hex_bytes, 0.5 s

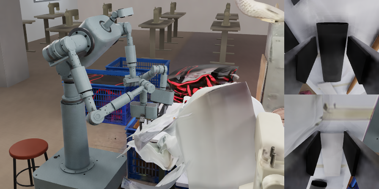R 13 835 1676, 3 99 14, -97 -1 24, 33. L 121 826 1863, -7 99 -12, 84 0 -53, 44. Camera 850, 0 34 94, 100 0 0

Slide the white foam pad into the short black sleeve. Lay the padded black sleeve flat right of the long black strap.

7767C66D17BD81D691B0B7D062B6C87A98015C2A05
